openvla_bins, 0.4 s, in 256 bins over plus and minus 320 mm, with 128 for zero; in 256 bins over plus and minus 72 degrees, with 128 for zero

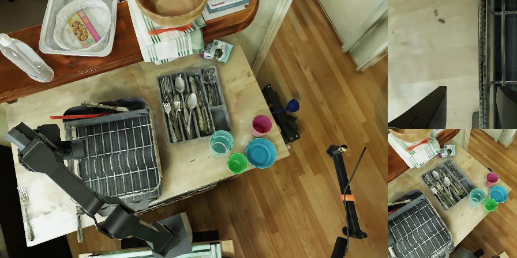R -450 72 911, -29 1 96, 95 -10 29, 28. Camera 1086, 0 -29 -96

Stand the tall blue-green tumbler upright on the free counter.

162 105 134 134 132 138 83
